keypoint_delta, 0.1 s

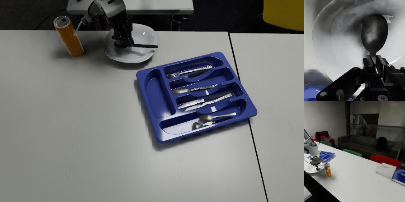R -85 578 558, 29 95 -9, 34 -1 94, 12. Camera 627, 0 89 46, 100 0 0

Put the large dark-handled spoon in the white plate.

R497509497501501509493502487
